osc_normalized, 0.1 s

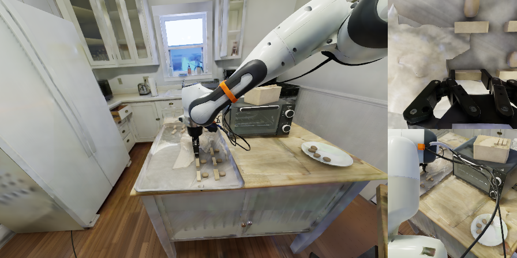R 707 169 16, 0 -1 -100, -79 61 0, 52. Camera 298 483 428, 71 -53 -47, -63 -78 -7

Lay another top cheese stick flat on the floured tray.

[0.000, 0.000, 0.000, 0.000, 0.000, 0.000, -0.34]
